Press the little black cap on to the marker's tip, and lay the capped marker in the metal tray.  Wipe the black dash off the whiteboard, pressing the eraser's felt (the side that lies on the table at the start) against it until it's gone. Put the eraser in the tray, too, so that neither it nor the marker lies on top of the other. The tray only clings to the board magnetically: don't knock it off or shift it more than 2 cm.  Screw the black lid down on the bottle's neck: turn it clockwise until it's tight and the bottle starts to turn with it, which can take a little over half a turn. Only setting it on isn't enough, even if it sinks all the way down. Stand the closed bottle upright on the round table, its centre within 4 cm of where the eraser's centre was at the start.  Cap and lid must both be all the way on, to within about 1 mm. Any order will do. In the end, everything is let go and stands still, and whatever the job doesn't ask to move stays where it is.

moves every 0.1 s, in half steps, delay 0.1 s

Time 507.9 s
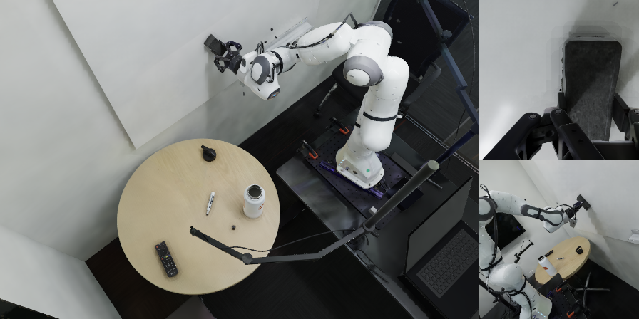C563 R476780530432501573437551441048e601703446

R530486530
R526484528
R523484525
R522484523
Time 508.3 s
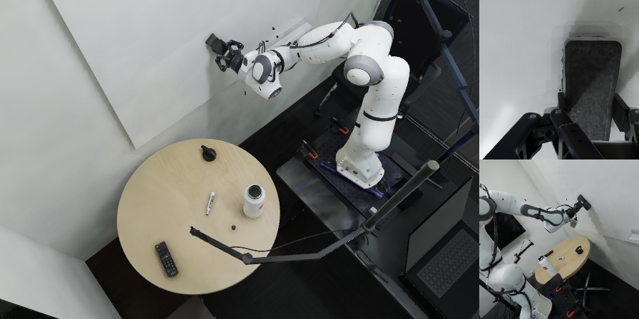C563 R477780532432501573437550441048e602703446

R500500500500500500490
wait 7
R516500492
R531500486
R559504486488506499490
R584502487477510498490
R601502504456518496490
R611500517442526494490
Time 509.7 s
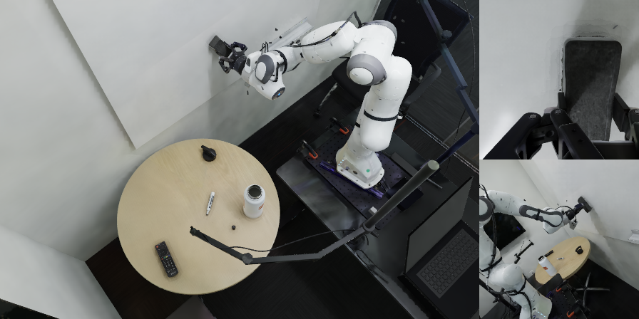C563 R483783531434508574437547438048e605701446

R609498526438528494490
R603498527437528492490
R584498525446524492490
R570500523452520491490
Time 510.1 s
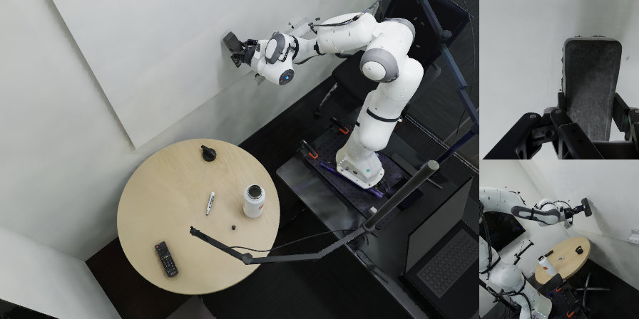C563 R496785536444532576430530435048e614699446

R555502519459516493490
R547506516464514493490
R542504514469512495490
R539504513473512495490
